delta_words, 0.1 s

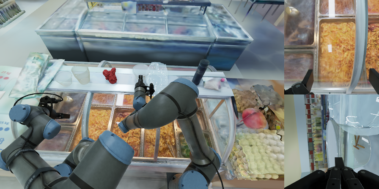R 5 737 752, 4 21 98, -1 98 -21, 0. L -492 772 426, 1 89 45, 100 1 -4, 88. Camera 1406, 2 78 62, 100 -2 0

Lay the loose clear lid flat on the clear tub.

R left 1 down 3 away 13 tipaway 0 open 1
